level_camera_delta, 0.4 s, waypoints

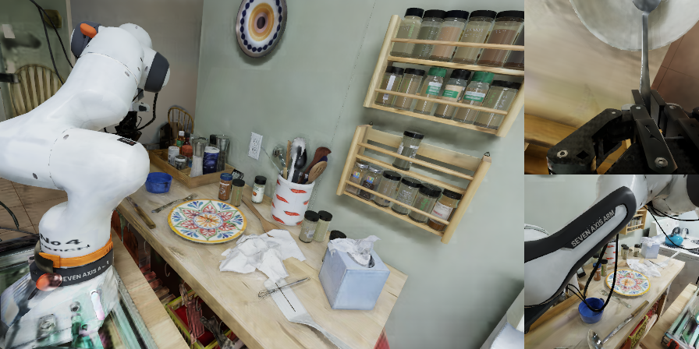R -538 426 1126, 1 100 2, -93 0 37, 13. Camera 521, 7 37 93, 98 -18 0

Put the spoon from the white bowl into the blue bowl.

R500468490497500500487
